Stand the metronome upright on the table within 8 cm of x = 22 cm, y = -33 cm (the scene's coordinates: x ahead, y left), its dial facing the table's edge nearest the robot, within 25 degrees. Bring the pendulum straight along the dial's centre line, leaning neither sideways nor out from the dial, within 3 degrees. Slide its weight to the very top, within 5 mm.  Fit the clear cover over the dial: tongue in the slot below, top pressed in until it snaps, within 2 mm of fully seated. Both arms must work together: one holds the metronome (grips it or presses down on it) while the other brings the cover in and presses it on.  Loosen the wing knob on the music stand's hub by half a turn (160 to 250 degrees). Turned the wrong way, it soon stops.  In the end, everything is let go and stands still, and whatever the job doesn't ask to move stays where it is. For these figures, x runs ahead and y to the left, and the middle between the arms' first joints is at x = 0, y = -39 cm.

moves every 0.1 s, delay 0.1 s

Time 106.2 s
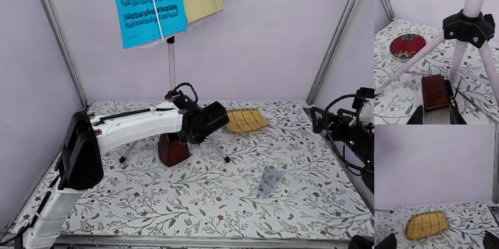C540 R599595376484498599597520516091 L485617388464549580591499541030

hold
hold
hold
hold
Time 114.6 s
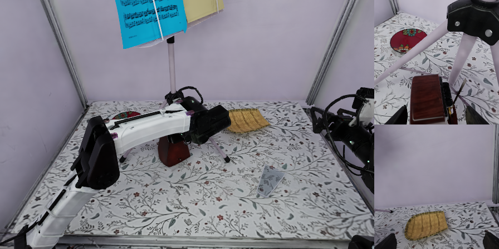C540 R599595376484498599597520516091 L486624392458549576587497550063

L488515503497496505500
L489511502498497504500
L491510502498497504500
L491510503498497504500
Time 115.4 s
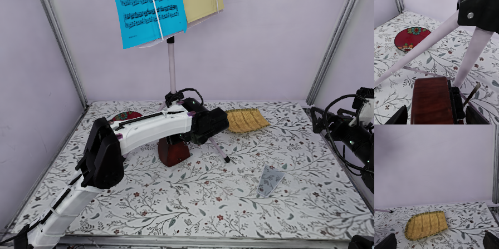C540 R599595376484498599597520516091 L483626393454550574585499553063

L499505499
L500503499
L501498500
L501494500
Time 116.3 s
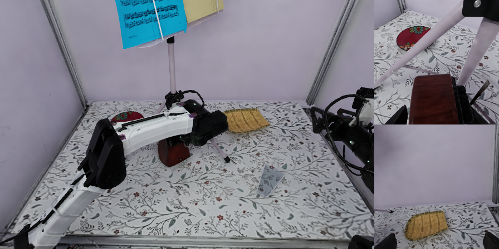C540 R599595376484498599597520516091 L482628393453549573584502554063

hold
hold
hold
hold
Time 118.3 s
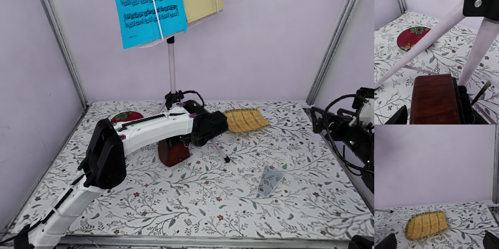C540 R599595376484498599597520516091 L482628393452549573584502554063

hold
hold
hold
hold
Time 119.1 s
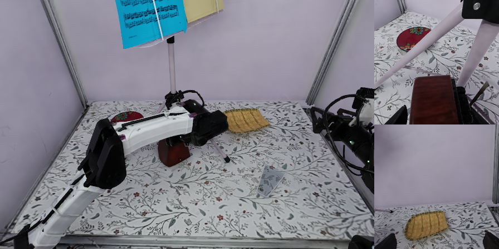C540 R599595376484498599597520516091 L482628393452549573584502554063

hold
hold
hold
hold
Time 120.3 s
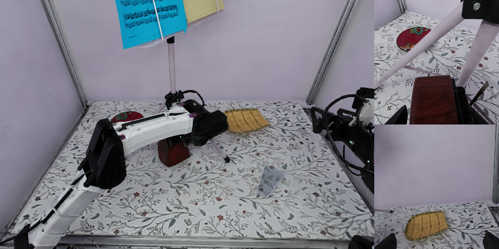C540 R599595376484498599597520516091 L482628393452549573584502554063

hold
hold
hold
hold
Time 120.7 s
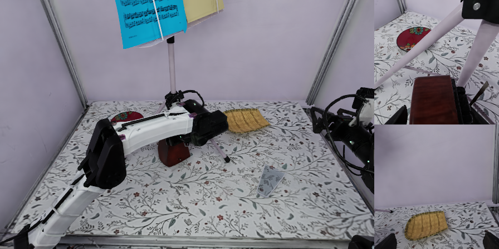C540 R599595376484498599597520516091 L482628393452549573584502554063

hold
hold
hold
hold
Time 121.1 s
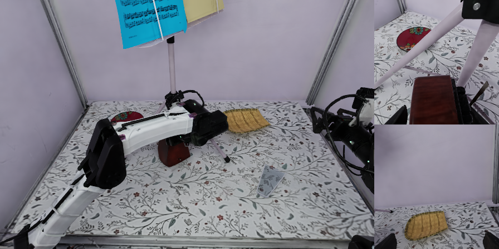C540 R599595376484498599597520516091 L482628393452549573584502554063

hold
hold
hold
hold
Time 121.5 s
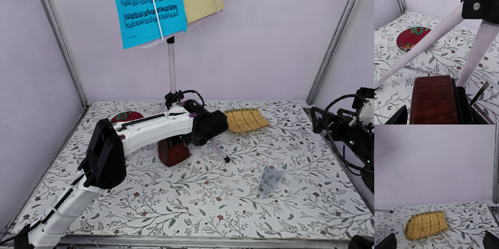C540 R599595376484498599597520516091 L482628393452549573584502554063

hold
hold
hold
hold
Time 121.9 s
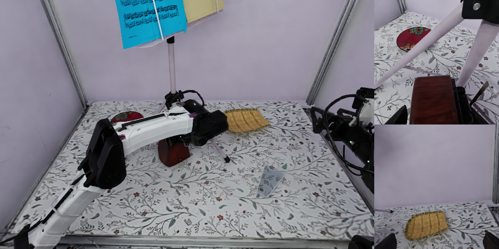C540 R599595376484498599597520516091 L482628393452549573584502554063

hold
L500500500499500500495
L500500500499500500495
L500501500499500500492
L499503499499500501492
L499504498499500501492
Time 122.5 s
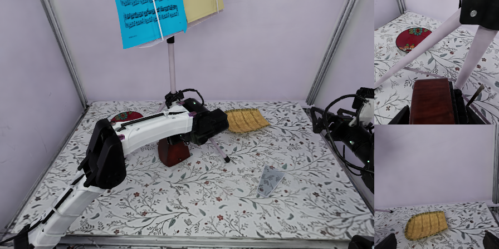C540 R599595376484498599597520516091 L483626393453549573584500554054

L499504499499500501492
L499504499499500501492
L500504500499500500492
L501504500500500500492
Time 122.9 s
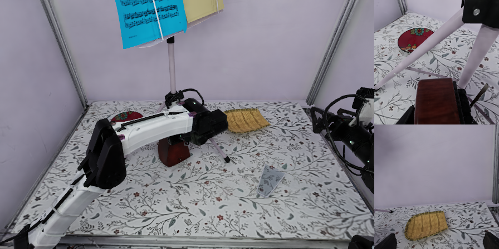C540 R599595376484498599597520516091 L482626393452549573584502554046

L501504500500500500495
L501504500500500500495
L500503500500500500506
L500503500
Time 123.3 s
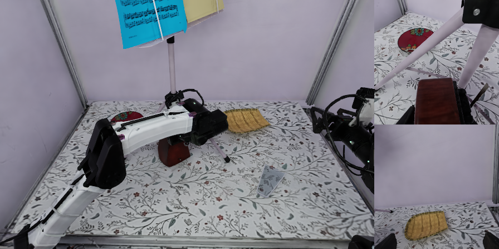C540 R599595376484498599597520516091 L482626393452549573584502554045

L501499500499501500500
L501495499
L501490499
L501486498499502499500
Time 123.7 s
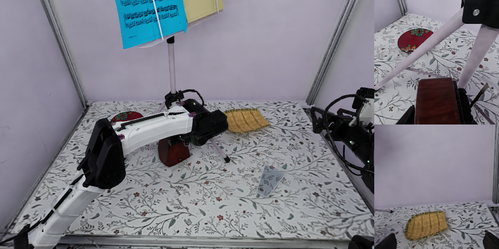C540 R599595376484498599597520516091 L482626393452548573584502554045

L502486499
L501486500
L500487500
L500486500
L500487500
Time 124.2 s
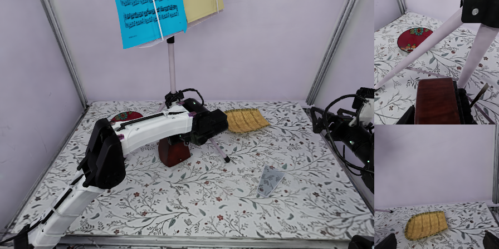C540 R599595376484498599597520516091 L482626393453549573585502553045

L500486500
L500487500
L500487499
L500487499
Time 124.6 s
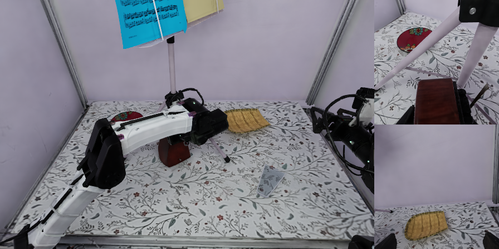C540 R599595376484498599597520516091 L482626392453550573585504552045

L500488500
L499488501
L498489501504500500500
L498490502504499500500
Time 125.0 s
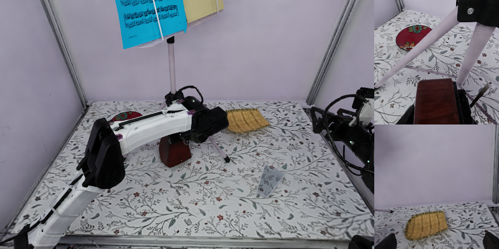C540 R599595376484498599597520516091 L483625392455552572586503552045

L498492502503499501500
L498496502503499501500
L498500502503499502500
L499503502502500502500
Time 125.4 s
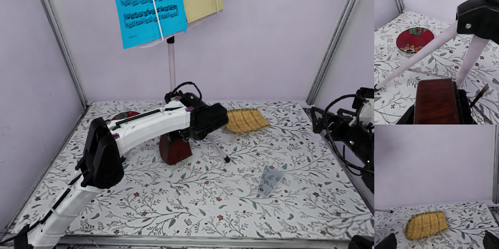C540 R599595376484498599597520516091 L483623392455552573586502552045

L499503502502500502500
L499502502
L500498502
L501497502
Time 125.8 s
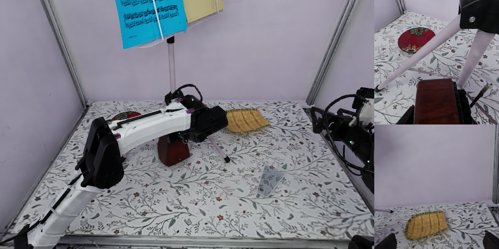C540 R599595376484498599597520516091 L482624392454551573586504552045

L501497501
L500498500
L500498500
hold
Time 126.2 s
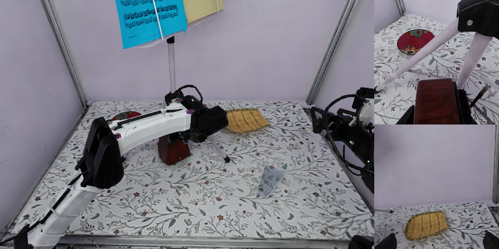C540 R599595376484498599597520516091 L482624392454550574586503552045

hold
hold
hold
hold
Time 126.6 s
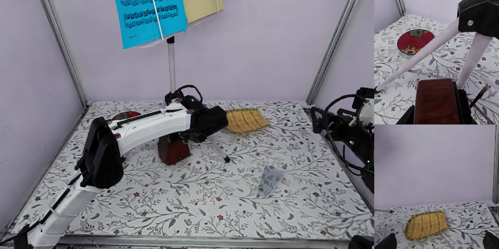C540 R599595376484498599597520516091 L482624392454550574586503552045

hold
hold
hold
hold
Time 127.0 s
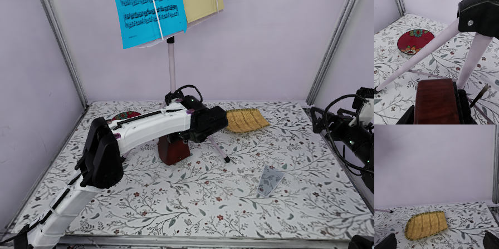C540 R599595376484498599597520516091 L482624392454550574586503552045

hold
hold
hold
hold
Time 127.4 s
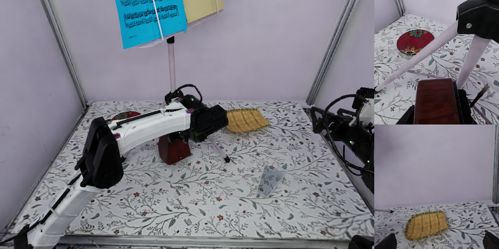C540 R599595376484498599597520516091 L482623392454550574586502552045

hold
hold
hold
hold
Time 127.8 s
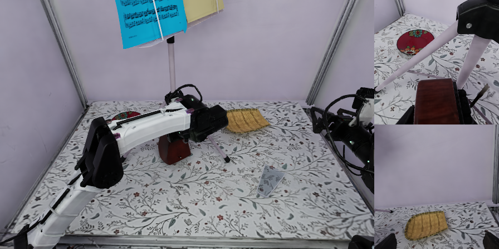C540 R599595376484498599597520516091 L482623392454550574586502552045

hold
hold
hold
hold
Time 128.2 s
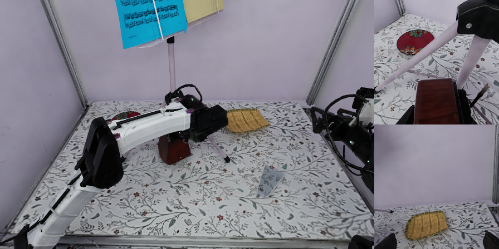C540 R599595376484498599597520516091 L482623392454550574586502552045

hold
hold
hold
hold
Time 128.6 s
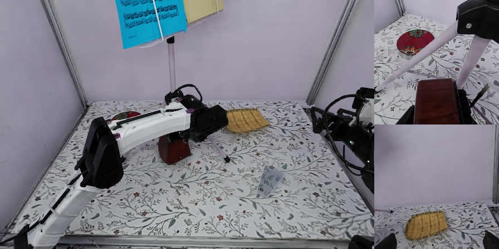C540 R599595376484498599597520516091 L482623392454550574586502552045

hold
hold
hold
hold
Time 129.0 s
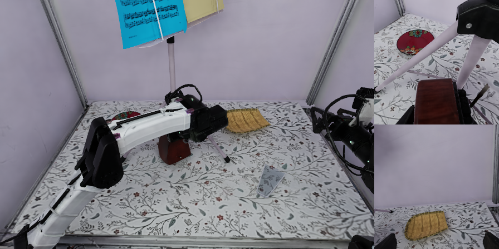C540 R599595376484498599597520516091 L482623392454550574586502552045

hold
hold
hold
hold
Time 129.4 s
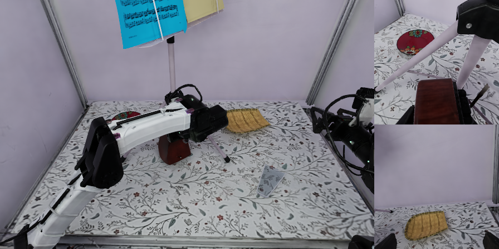C540 R599595376484498599597520516091 L482623392454550574586502552045

hold
hold
hold
hold
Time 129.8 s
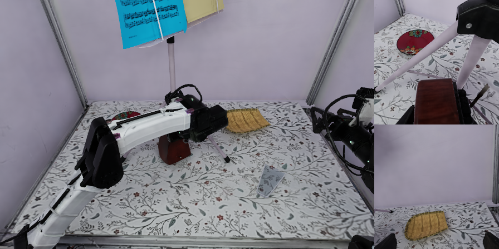C540 R599595376484498599597520516091 L482623392454550574586502552045

hold
hold
hold
hold
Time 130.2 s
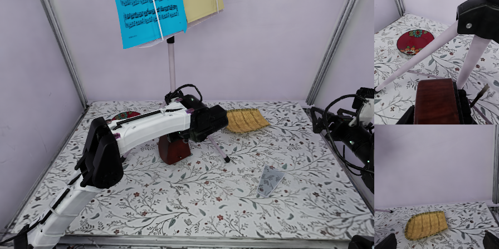C540 R599595376484498599597520516091 L482623392454550574586502552045

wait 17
L503499494500508500500
L507498487500516500500
L510496482501523500500
L519488483503527496500
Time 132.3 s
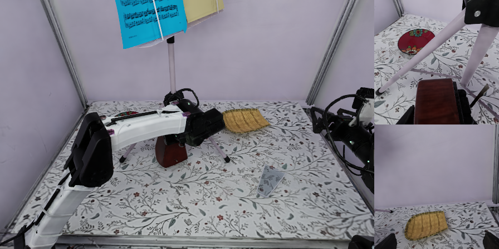C540 R599595376484498599597520516091 L479625389457550575589507546045

L529490488504529493500
L532497490503530493500
L531504492501530495500
L531507492501531495500
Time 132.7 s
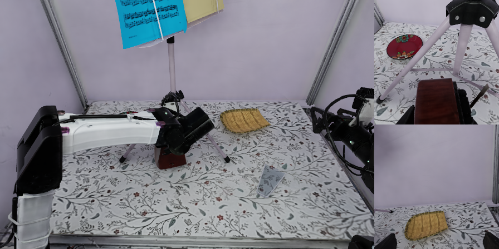C540 R599595376484498599597520516091 L481620382480549585598506519045

L531505492501532495500
L533501491502533493500
L534497491502534492500
L535496491502534491500
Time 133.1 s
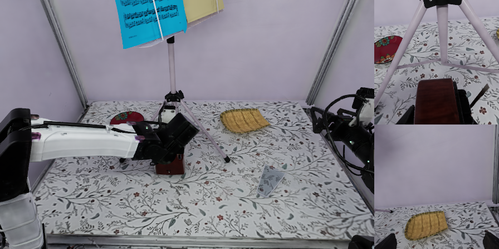C540 R599595376484498599597520516091 L483623378501551586599509493045

L535495490502535491500
L536495489502535490500
L534494490502535490500
L533493491503535489500
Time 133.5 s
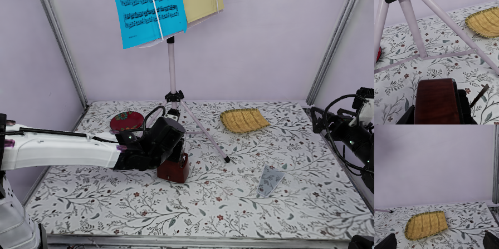C540 R599595376484498599597520516091 L486625372525554580594508466045

L532491490503535489500
L533489488503536488500
L535489485503538488500
L535489483503539488500
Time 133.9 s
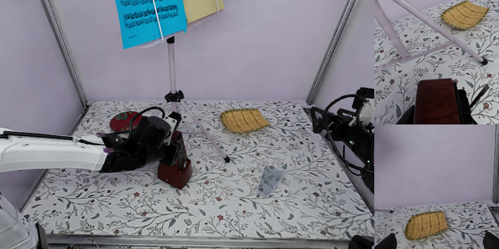C540 R599595376484498599597520516091 L488625370544555571583506444045

L535489481503539488500
L534489479503540488500
L533489477502540488500
L533489475502541488500
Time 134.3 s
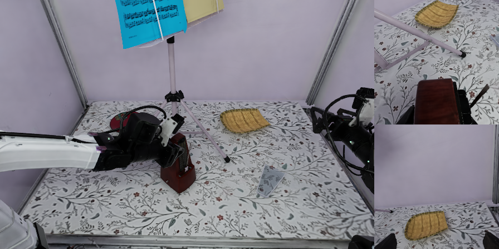C540 R599595376484498599597520516091 L491626367561556556566504425045

L531489473502541489500
L530489472502542489500
L529490472502542489500
L528490473502542488500
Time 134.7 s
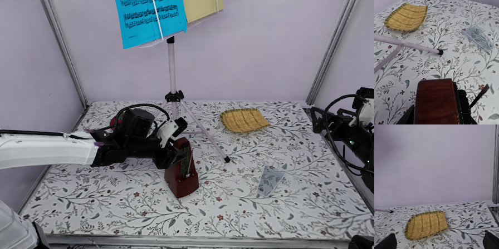C540 R599595376484498599597520516091 L494626362573556539546502411045

L529490473501542488500
L529490473500542488500
L527490471500543489500
L525490470499543489500
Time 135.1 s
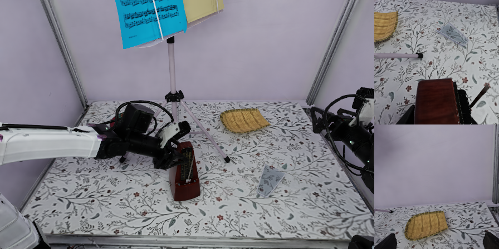C540 R599595376484498599597520516091 L497625358582555518521501402045

L522493469498541489500
L519496470497539488500
L515501472496533488500
L513503475495528488500
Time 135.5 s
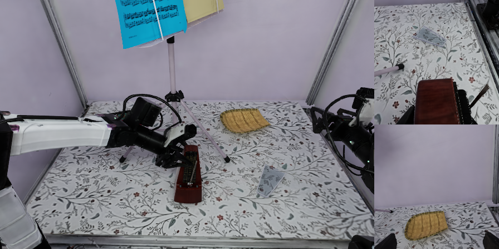C540 R599595376484498599597520516091 L501625354583556496494503400045

L511502478495523488500
L510503480494519489500
L509506482493516489500
L509510482492514490500
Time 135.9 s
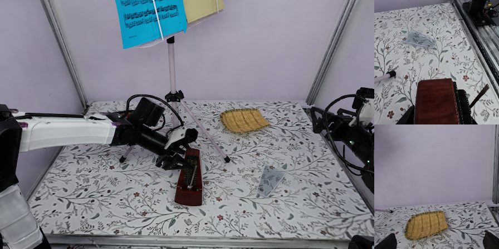C540 R599595376484498599597520516091 L502626351583554489483505402045

L509512482491513491500
L509512483491513491500
L509512483491513491500
L508512483491513491500
